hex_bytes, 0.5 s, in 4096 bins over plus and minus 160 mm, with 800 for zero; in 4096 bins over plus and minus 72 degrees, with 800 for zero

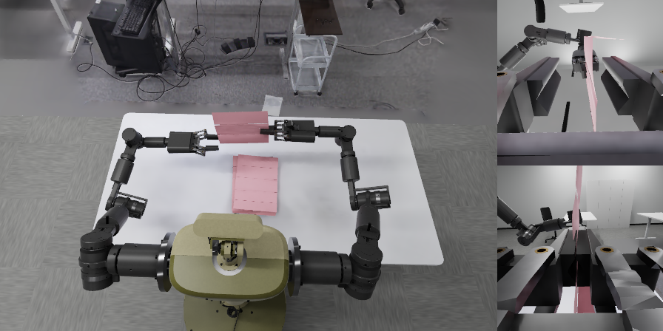R 80 980 672, -100 1 3, 3 2 100, 1. L -116 1062 662, 100 -7 -3, 3 -4 100, 39. Camera 1379, 2 89 46, 100 -2 0

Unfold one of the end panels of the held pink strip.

800800800800800800FFF8278499168038007E87C0
